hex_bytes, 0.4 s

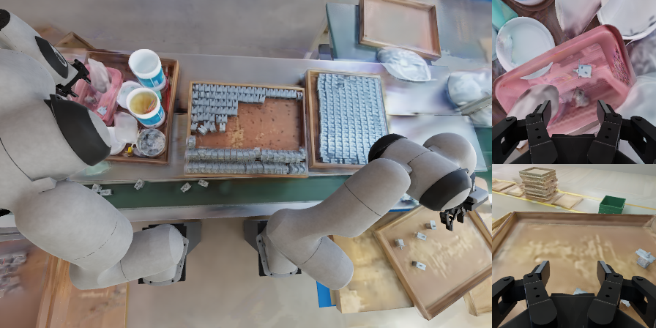R 958 848 -17, 40 51 -76, -88 0 -47, 58. L -545 791 482, -3 99 11, -57 7 -82, 57. Camera 960, 10 96 24, 99 -10 0

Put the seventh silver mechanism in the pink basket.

80080080080080080051C8057FC8058078087F9554
